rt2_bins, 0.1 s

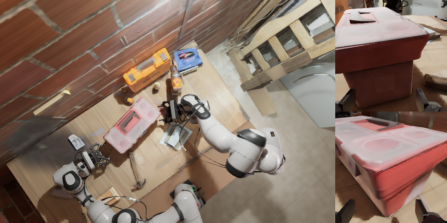R 558 81 73, 45 79 -41, 87 -50 0, 90. L 570 488 84, -11 -90 -41, -99 13 -2, 89. Camera 449 85 1373, 6 -5 -100, -61 -79 0

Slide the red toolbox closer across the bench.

0 128 128 128 128 128 128 1 128 128 128 128 127 128 0
